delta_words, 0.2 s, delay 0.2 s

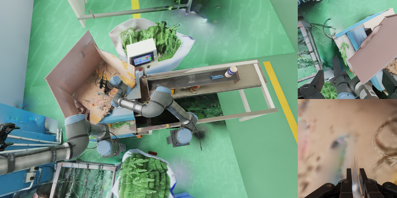R -433 1424 539, -53 85 2, 4 0 100, 14. L -755 892 65, 4 98 20, 32 -20 92, 87. Camera 1447, 0 95 30, 100 0 0

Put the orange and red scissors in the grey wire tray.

R right 13 up 57 near 4 tipaway 0 close 14 L right 0 tipaway 0 open 1
